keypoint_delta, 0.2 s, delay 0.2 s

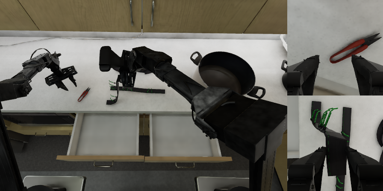R -90 529 365, -41 89 19, -2 -22 98, 27. L -395 691 414, 11 99 -6, 86 -6 51, 43. Camera 766, 1 89 46, 100 -1 0

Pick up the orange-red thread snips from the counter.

R550534506506501509508508486 L515504500504500488485500507
